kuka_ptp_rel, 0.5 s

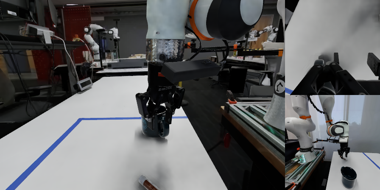R joints -9 4 14 -161 -26 168 83, 375 49 114, 7 -7 -100, 80 60 1, 55. Camera 374 436 310, 11 -95 -28, -99 -11 -4

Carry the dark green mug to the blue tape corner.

PTP_REL {A1 -3.23, A2 0.53, A3 -3.30, A4 0.38, A5 13.18, A6 -1.13, A7 -16.67}
